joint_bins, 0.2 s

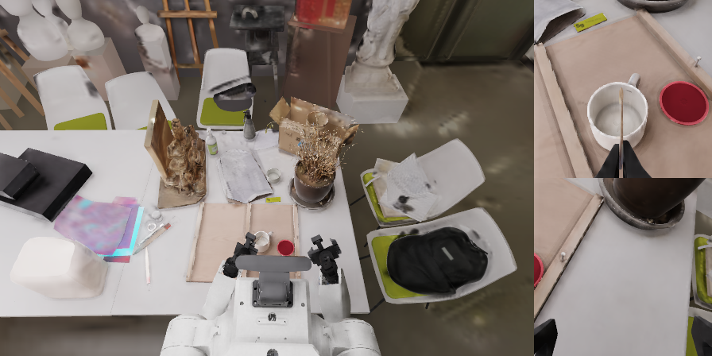R joints 24 -8 0 129 30 -46 26, 453 -231 234, 80 3 -60, 31 -88 37, 89. L joints -18 13 -15 -119 1 43 11, 466 84 186, 73 -38 -57, -46 -89 0, 3. Camera -91 14 1552, 57 1 -82, 3 -100 1

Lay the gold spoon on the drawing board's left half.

128 128 128 128 128 128 128 253 128 128 128 128 128 129 128 2
